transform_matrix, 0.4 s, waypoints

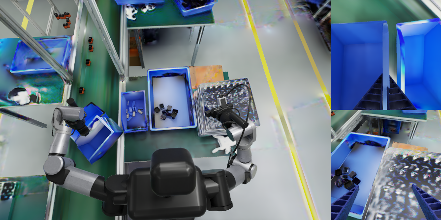R 442 -320 315, 78 22 -58, 26 -96 -1, 103. L 345 503 200, -16 17 -97, 77 63 -2, 8. Camera 75 -1 1278, 34 -2 -94, -7 -100 0
right matrix: 0.563 0.264 0.783 0.442 0.148 -0.965 0.218 -0.320 0.813 -0.006 -0.582 0.315; gripper: 0.103
left matrix: -0.613 0.773 -0.163 0.345 0.755 0.634 0.166 0.503 0.232 -0.022 -0.973 0.200; gripper: 0.008

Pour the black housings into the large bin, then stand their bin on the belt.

left matrix: -0.567 0.727 -0.388 0.252 0.616 0.686 0.386 0.592 0.547 -0.020 -0.837 0.166; gripper: 0.000
